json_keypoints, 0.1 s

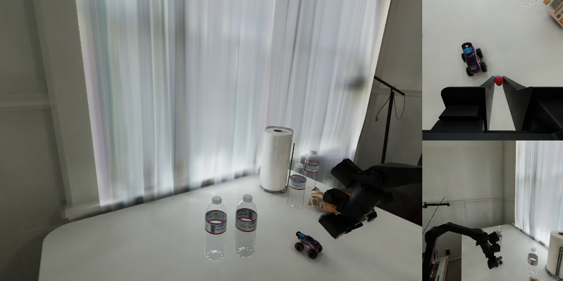R 436 -68 79, 35 -5 -93, -11 -99 1, 12. Camera 158 591 534, 79 -54 -28, -56 -83 3
{"arm": {"points": [393.1, -62.7, 191.4, 437.2, -52.6, 79.1, 433.8, -84.3, 79.4]}}

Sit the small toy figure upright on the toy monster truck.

{"arm": {"points": [426.7, -2.4, 198.2, 470.7, 5.5, 85.9, 467.6, -22.1, 86.2]}}
